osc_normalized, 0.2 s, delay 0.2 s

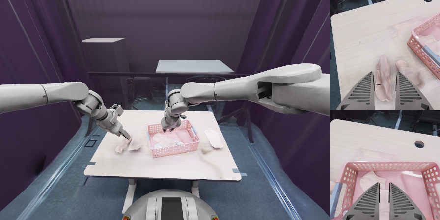R 500 15 84, 47 11 -88, 21 -98 -1, 25. L 454 277 77, 38 -14 -91, -39 -92 -2, 61. Base. Camera -121 25 641, 84 1 -55, 1 -100 0

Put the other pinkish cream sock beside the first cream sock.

[0.048, 0.020, -0.111, 0.000, 0.000, 0.000, 0.56, -0.024, -0.075, 0.087, 0.039, -0.005, -0.213, 0.20, 0.000, 0.000, 0.000]
